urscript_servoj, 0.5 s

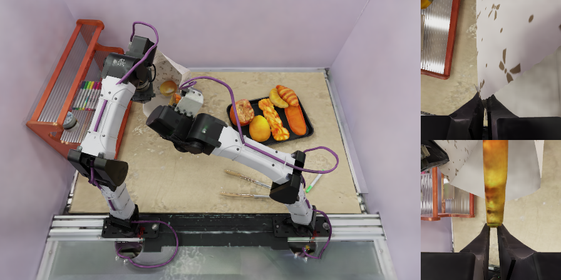R joints 70 118 134 -62 39 72, 252 150 303, 76 28 -58, -7 -86 -51, 8. L joints -17 103 124 -85 -19 -20, 363 243 294, 49 20 -85, 17 -98 -13, 4. Camera -155 24 977, 47 -1 -88, -1 -100 0
servoj([1.2243, 2.0664, 2.3401, -1.0884, 0.6879, 1.2537]) # right
rq_move(233) # right
servoj([-0.2946, 1.7918, 2.1697, -1.4836, -0.3403, -0.3502]) # left
rq_move(244) # left

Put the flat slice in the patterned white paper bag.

servoj([1.1238, 2.1538, 2.2994, -0.9080, 0.6253, 1.1577]) # right
rq_move(255) # right
rq_move(255) # left
